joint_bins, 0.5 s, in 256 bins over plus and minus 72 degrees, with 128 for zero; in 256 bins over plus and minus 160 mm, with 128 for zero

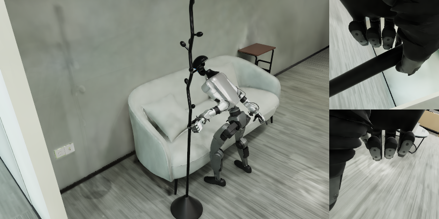R joints 5 -11 -12 88 62 3 0, -364 -214 573, 17 -2 -99, 99 3 17, 91, tips -27 -51 133, -35 -166 122, -3 -86 83, 11 -90 81, 23 -97 75. L joints 6 -1 62 -15 -29 11 33, -26 496 842, 81 58 -1, -58 81 -3, 10, tips 6 87 131, 7 112 133, 9 90 84, 21 93 81, 32 98 73. Camera -759 1975 1915, 46 -74 -49, -86 -51 -3

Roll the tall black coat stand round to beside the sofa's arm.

128 128 128 128 128 128 128 255 128 128 128 128 128 128 128 128 128 128 128 128 128 128 128 129 127 130 130 128 126 127 0 128 128 128 128 128 128 128 128 128 128 128 128 128 128 128
